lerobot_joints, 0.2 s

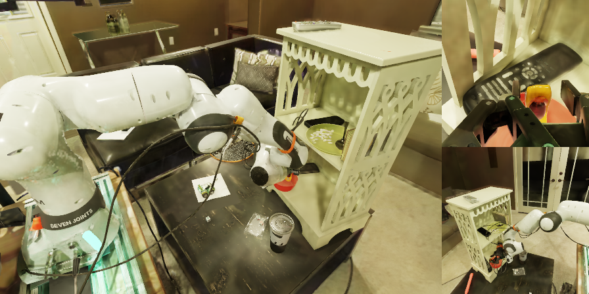R joints -8 87 16 -58 137 157 0, 791 76 163, 80 33 -50, 45 -88 15, 46. Camera 114 -496 895, 40 71 -58, 86 -51 -4
{"j1.pos": -8.3, "j2.pos": 87.0, "j3.pos": 16.3, "j4.pos": -58.0, "j5.pos": 136.8, "j6.pos": 157.3, "j7.pos": 0.4, "grip.pos": 54}

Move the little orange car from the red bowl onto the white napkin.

{"j1.pos": -6.4, "j2.pos": 88.7, "j3.pos": 15.0, "j4.pos": -54.9, "j5.pos": 136.6, "j6.pos": 158.4, "j7.pos": 3.3, "grip.pos": 7}
